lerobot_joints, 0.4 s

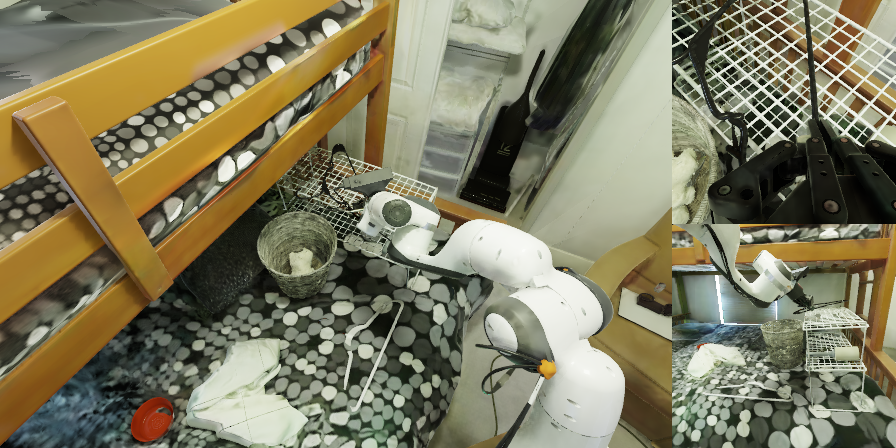R joints -9 22 15 -99 -61 166 -125, 808 84 401, 79 -9 -61, -3 -99 10, 6. Camera 21 418 1213, 65 -19 -74, -28 -96 0
{"j1.pos": -9.3, "j2.pos": 21.6, "j3.pos": 15.0, "j4.pos": -99.4, "j5.pos": -61.0, "j6.pos": 166.0, "j7.pos": -125.0, "grip.pos": 7}

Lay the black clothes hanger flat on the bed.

{"j1.pos": -1.7, "j2.pos": 12.6, "j3.pos": 8.8, "j4.pos": -110.1, "j5.pos": -79.8, "j6.pos": 165.8, "j7.pos": -99.2, "grip.pos": 0}
